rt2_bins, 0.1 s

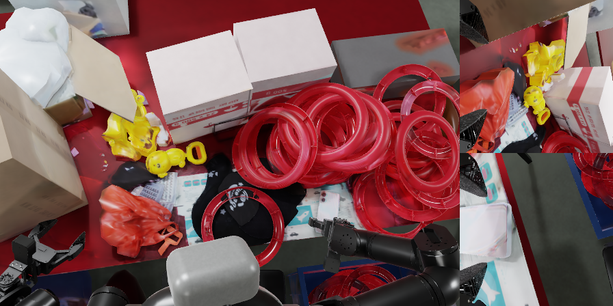R 319 -398 6, 32 -7 -94, 21 98 0, 92. L 269 450 255, 76 -29 -58, -38 -92 -4, 92. Camera 79 -40 1384, 35 0 -94, 0 -100 0

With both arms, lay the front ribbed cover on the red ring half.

0 128 128 132 128 128 128 1 128 128 128 128 128 128 0
